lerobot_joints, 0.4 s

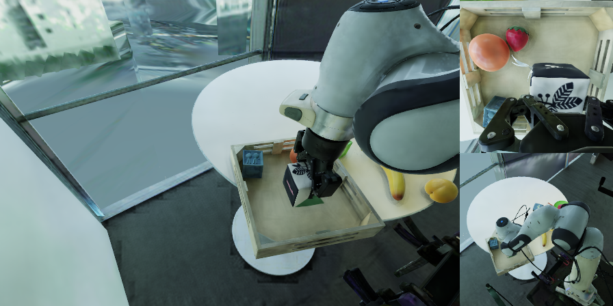R joints 14 9 2 -138 -2 148 -47, 478 145 93, 1 -1 -100, -92 39 -1, 69. Camera 315 453 503, 59 -37 -72, -53 -85 0
{"j1.pos": 14.1, "j2.pos": 8.9, "j3.pos": 2.3, "j4.pos": -138.2, "j5.pos": -2.0, "j6.pos": 148.4, "j7.pos": -46.9, "grip.pos": 79}

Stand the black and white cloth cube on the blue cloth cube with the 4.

{"j1.pos": 6.0, "j2.pos": 3.3, "j3.pos": -4.3, "j4.pos": -133.0, "j5.pos": 0.4, "j6.pos": 136.7, "j7.pos": -51.9, "grip.pos": 34}
